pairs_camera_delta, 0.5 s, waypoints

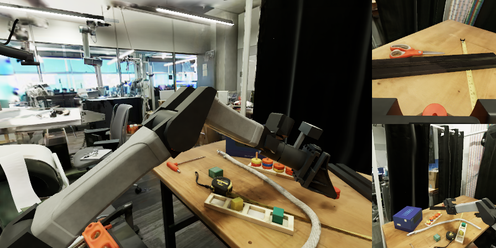R 371 175 479, 88 40 -26, -34 14 -93, 33. Camera 330, -3 -98 -21

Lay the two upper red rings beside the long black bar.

position x=+30 y=+13 z=-31 rotation rx=+1.8 ry=-1.2 rz=-3.5 grip=-33
